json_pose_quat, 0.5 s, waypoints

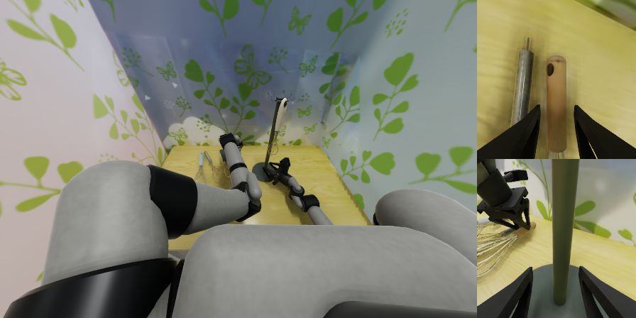R 528 -87 64, 76 65 -6, 65 -76 1, 50. L 627 114 33, 48 6 -88, 36 -92 14, 36. Base. Camera 63 58 592, 70 1 -71, 1 -100 0
{"right": {"position": [0.528, -0.087, 0.064], "rotation": [0.234, -0.683, -0.253, -0.644], "gripper": 0.050}, "left": {"position": [0.627, 0.114, 0.033], "rotation": [0.021, 0.948, 0.197, 0.248], "gripper": 0.036}, "base": [0.000, 0.000, 0.000]}

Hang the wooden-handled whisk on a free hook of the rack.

{"right": {"position": [0.537, -0.080, 0.064], "gripper": 0.047}, "left": {"position": [0.634, 0.115, 0.020], "rotation": [0.020, 0.948, 0.197, 0.248], "gripper": 0.033}}
